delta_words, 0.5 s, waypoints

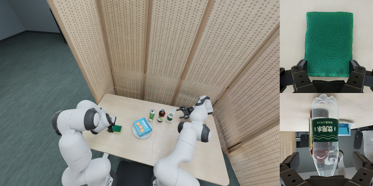R 429 999 658, -96 25 -12, 12 -1 -99, 85. L -254 1109 539, 26 97 -2, -10 0 -100, 59. Camera 1129, 1 72 69, 100 -2 0

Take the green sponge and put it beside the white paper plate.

R left 2 up 20 near 1 tipaway 0 open 1 L right 1 up 12 near 1 tipaway 0 close 40
